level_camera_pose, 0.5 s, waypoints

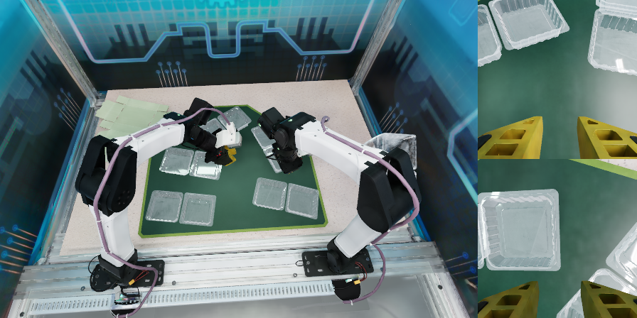R 155 714 440, 17 95 26, 40 17 -90, 30. L -21 719 467, 71 70 -1, -2 0 -100, 25. Camera 824, 0 85 53, 100 0 0
R539678360517595526540517410030 L495680367571570499498500400025

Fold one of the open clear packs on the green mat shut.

R543702368516595526543517411031
